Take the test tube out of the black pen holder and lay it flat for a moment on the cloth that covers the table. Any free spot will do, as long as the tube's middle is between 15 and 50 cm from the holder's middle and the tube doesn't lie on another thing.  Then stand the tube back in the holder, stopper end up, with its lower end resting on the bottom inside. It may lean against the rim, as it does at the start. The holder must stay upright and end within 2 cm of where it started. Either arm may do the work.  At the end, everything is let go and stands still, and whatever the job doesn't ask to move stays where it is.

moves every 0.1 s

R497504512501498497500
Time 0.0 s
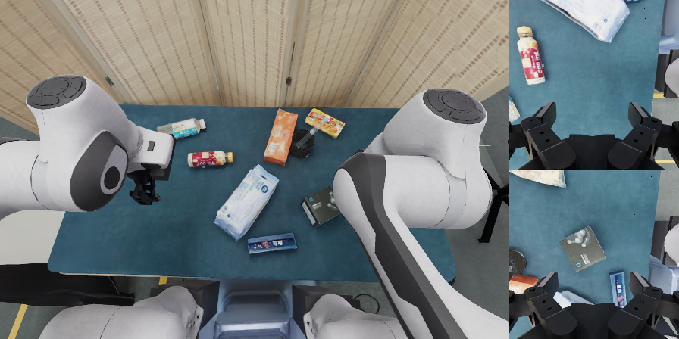C567 R560645290499600497497497400085e556558174 L439642299501600500494500400085e430559181

R495507523502495494500
R489514546503491487500
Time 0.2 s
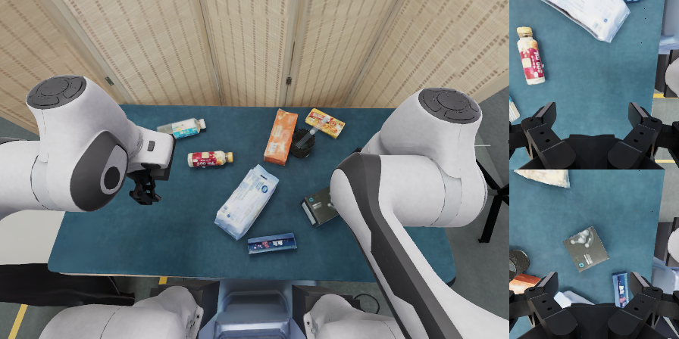C567 R559645293502600500499500400085e555557176 L439642299501600500494500400085e430559181

R485521564503488482500
R480527580503486478500
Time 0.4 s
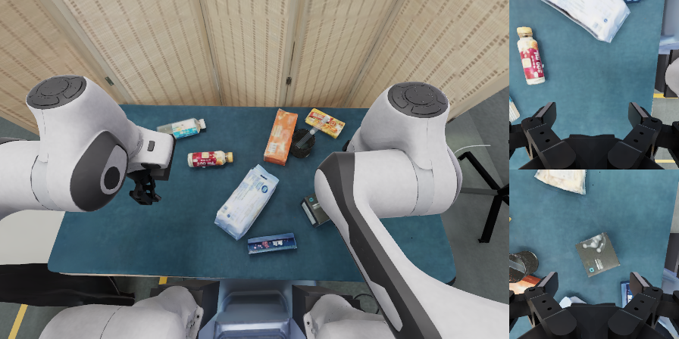C567 R558647301512599503506503400085e554555183 L439642299501600500494500400085e430559181

R477532590503485477500
R476535595503485477500
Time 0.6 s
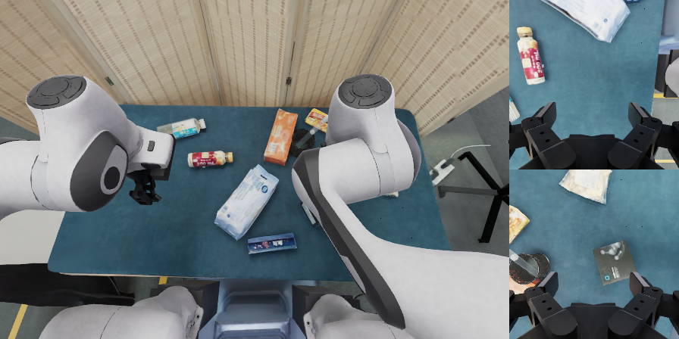C567 R555650313524597508515504401085e553552195 L439642299501600500494500400085e430559181

R477535598503485478500
R478536599504485478500
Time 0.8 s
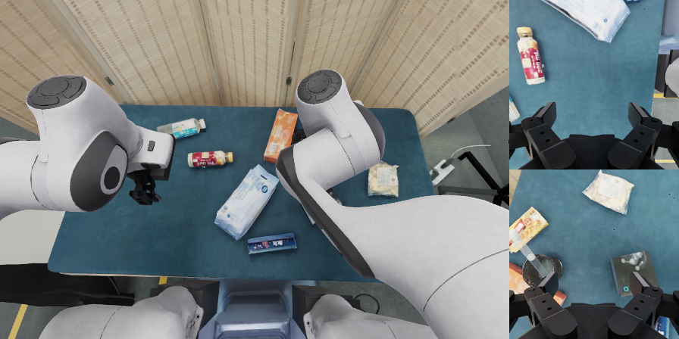C567 R552654325535593512524504403085e552550210 L439642299501600500494500400085e430559181

R479535600505485479500
R481540596505486480500
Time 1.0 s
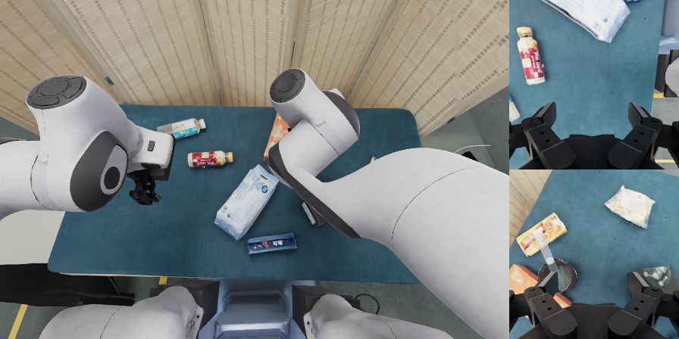C567 R550657335543589517531503405085e552551220 L439642299501600500494500400085e430559181

R483544592505488482500
R491546572503492487500
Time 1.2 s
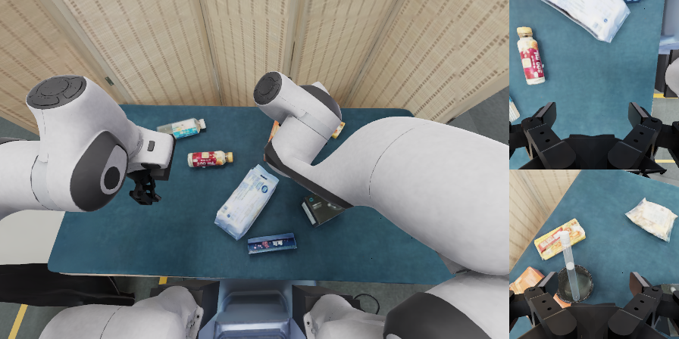C567 R548663351551583524540502408085e552555237 L439642299501600500494500400085e430559181

R497546554502496490500
R500532533501499494500
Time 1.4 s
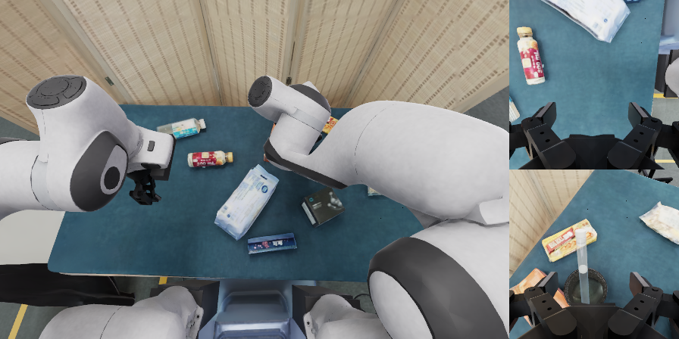C567 R547670358553580526543501410085e553559247 L439642299501600500494500400085e430559181

R501517520501500496500
R501504511
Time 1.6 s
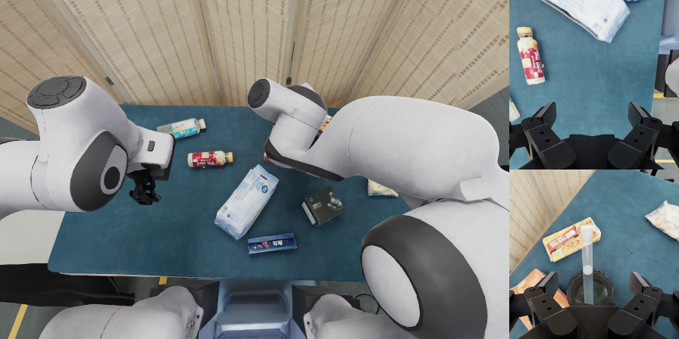C567 R547674360554580526544500410085e553561251 L439642299501600500494500400085e430559181

R501497506502501498500
R501497504
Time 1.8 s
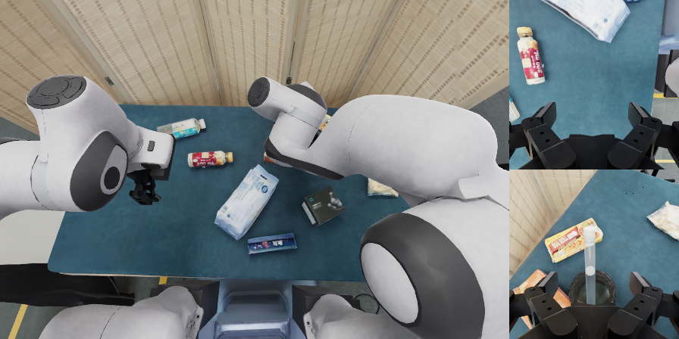C567 R547673361554580526544500410085e553561251 L439642299501600500494500400085e430559181

R502498502
hold
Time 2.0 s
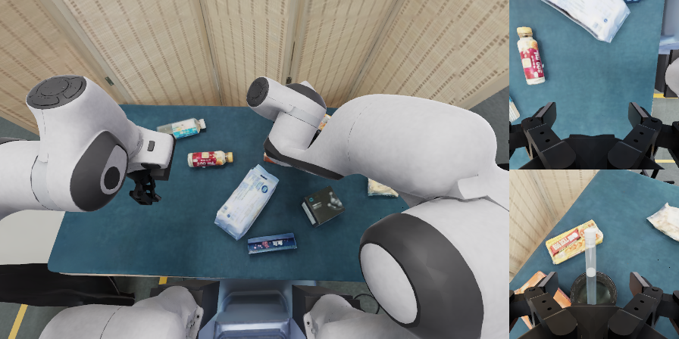C567 R547673361555579527543500410085e553561251 L439642299501600500494500400085e430559181

hold
hold
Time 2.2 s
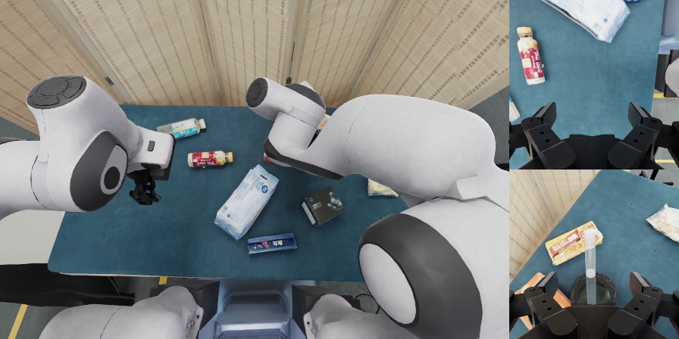C567 R547673361556579527543501410085e552561251 L439642299501600500494500400085e430559181

hold
hold
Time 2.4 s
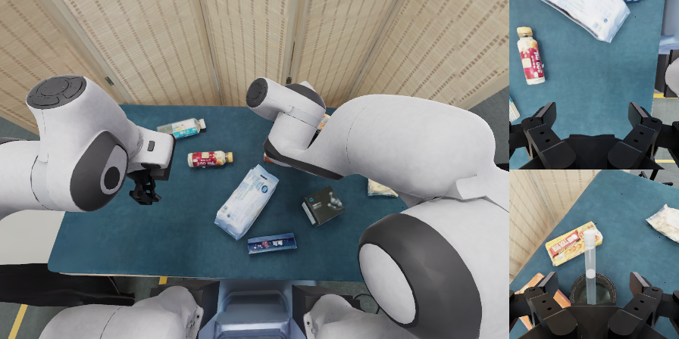C567 R548673361556579527543501410085e552561251 L439642299501600500494500400085e430559181

hold
hold
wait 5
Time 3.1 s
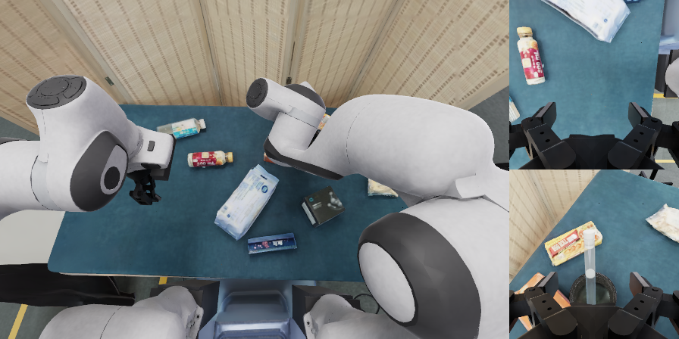C567 R548673361556579527543500410085e552561251 L439642299501600500494500400085e430559181

R504509505500500500488
R510518510500499500488
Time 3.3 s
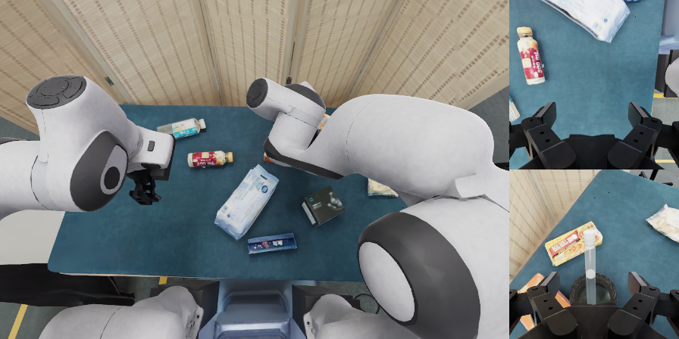C567 R548673362556579527543501410081e552561252 L439642299501600500494500400085e430559181

R516528514500499500481
R519535517500499501489
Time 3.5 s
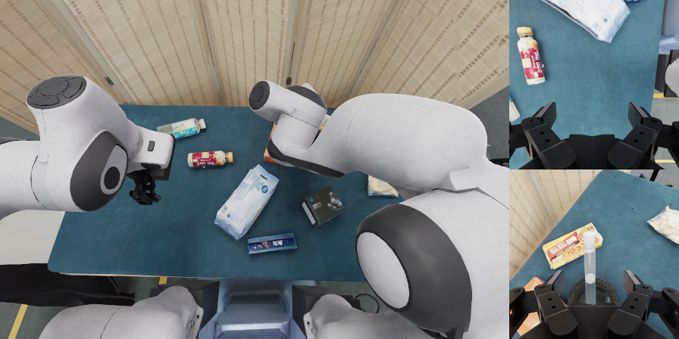C567 R550676363557578527543500410071e553563253 L439642299501600500494500400085e430559181

R518535516500499502480
R516531515500499502488
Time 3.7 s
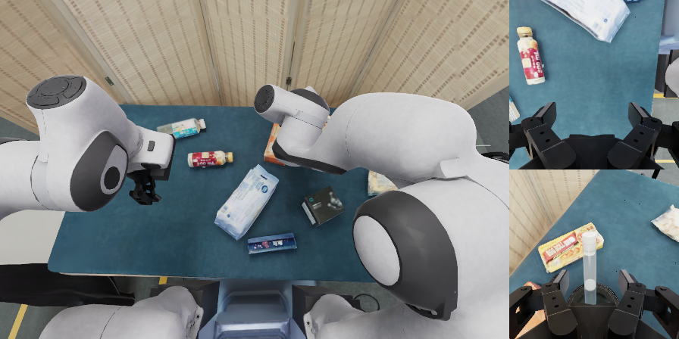C567 R553681364557578527543499410060e553565257 L439642299501600500494500400085e430559181

R511522512500499502490
R507515510
